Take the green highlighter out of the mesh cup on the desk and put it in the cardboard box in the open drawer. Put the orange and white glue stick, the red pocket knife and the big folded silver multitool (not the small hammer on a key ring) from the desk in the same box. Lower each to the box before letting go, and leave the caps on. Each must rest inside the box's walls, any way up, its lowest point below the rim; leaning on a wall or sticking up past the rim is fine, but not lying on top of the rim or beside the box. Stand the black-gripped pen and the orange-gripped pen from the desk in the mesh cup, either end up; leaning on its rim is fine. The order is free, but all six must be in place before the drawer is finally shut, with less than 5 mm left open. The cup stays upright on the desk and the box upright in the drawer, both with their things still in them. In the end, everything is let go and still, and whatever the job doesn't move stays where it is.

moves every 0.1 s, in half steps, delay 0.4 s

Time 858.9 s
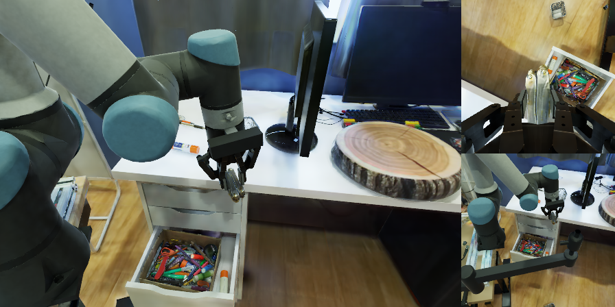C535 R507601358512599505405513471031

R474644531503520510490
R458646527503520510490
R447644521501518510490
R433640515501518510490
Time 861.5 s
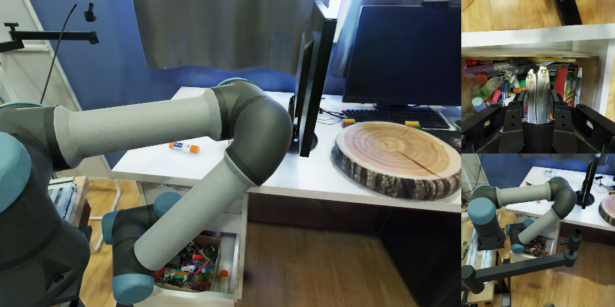C535 R459694365489599507402488517031

R500518500
R498514500
R500510500
R500506500498500500514
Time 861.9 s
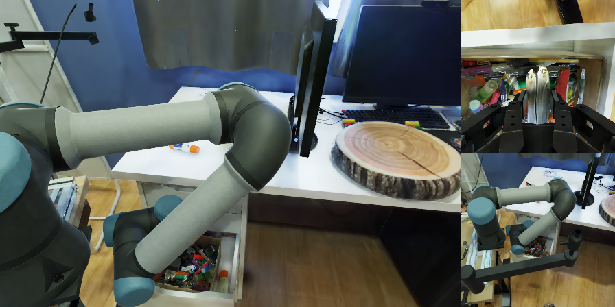C535 R459697365489599507402488517031

R500502500498500500514
R500502498498500500514
R500500498500500500508
hold
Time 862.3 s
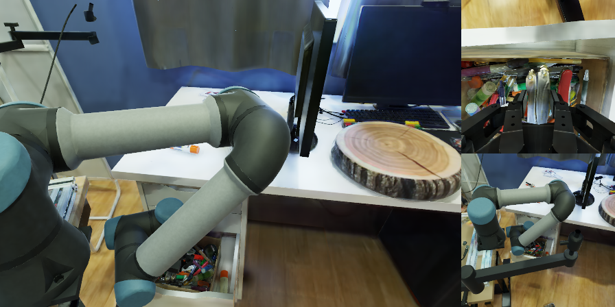C535 R459699366489599507402488517031

hold
hold
hold
hold
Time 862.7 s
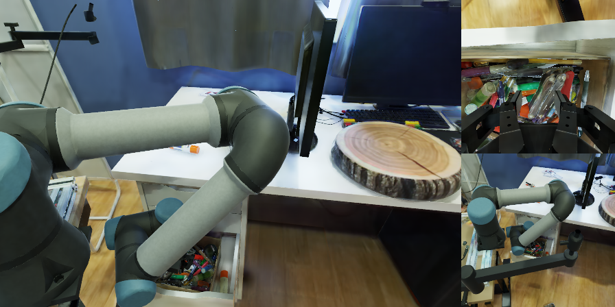C535 R459700365489599506402488517045

hold
hold
R500490500
R500482500
